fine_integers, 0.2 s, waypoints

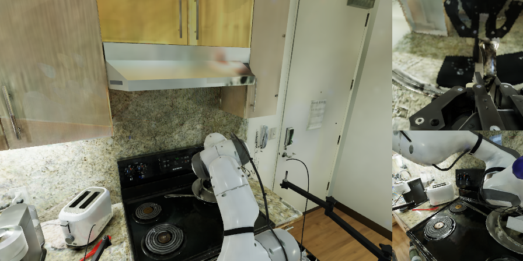R 730 -289 173, 59 -1 -80, -3 100 -3, 14. Camera -326 309 903, 89 -34 -31, -36 -93 0
73023,-28935,17250,-466,25061,-226,1426

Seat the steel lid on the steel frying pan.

72207,-24221,17244,-905,24920,309,0
